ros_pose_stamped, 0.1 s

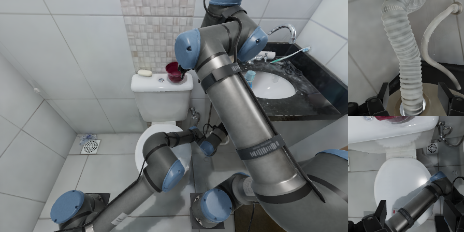R 439 -199 913, 18 18 -97, -4 -98 -19, 74. L 471 -524 645, 67 -70 23, 62 70 35, 65. Camera -76 -115 1300, 62 -2 -78, -1 -100 2
right_pose: {position: {x: 0.4387, y: -0.1995, z: 0.9134}, orientation: {x: -0.991, y: 0.031, z: -0.090, w: 0.095}}
right_gripper: {position: 0.0737}
left_pose: {position: {x: 0.4706, y: -0.5236, z: 0.6446}, orientation: {x: 0.345, y: 0.514, z: -0.171, w: 0.767}}
left_gripper: {position: 0.0653}

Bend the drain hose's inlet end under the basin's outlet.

finished: true
